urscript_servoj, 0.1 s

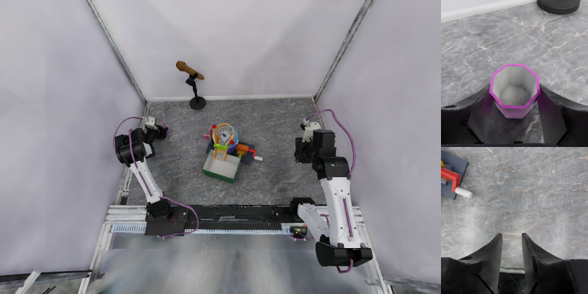R joints 0 46 59 -57 -3 -3, 213 -296 238, 71 5 -70, 8 -100 1, 27. L joints 24 129 54 63 41 9, 504 406 43, 94 -31 -15, -32 -95 -3, 52. Camera -173 0 971, 50 5 -87, 1 -100 -5
servoj([-0.0031, 0.8040, 1.0243, -0.9991, -0.0452, -0.0518]) # right
rq_move(174) # right
servoj([0.4137, 2.2468, 0.9449, 1.1018, 0.7238, 0.1618]) # left
rq_move(97) # left

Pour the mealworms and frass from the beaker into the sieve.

rq_move(20) # left
